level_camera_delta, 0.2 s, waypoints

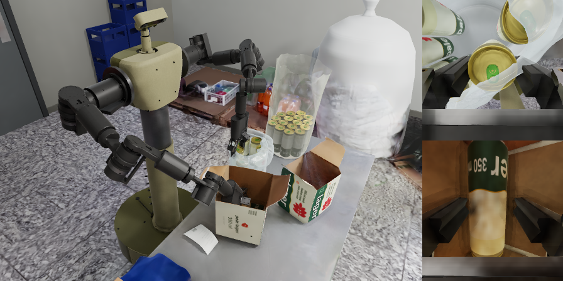R 143 937 862, 40 84 37, -25 49 -84, 62. L 123 820 1098, 0 100 1, -64 1 -77, 54. Camera 982, 0 56 83, 100 0 0

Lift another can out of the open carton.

R505508498500500500502 L496512497500500500487
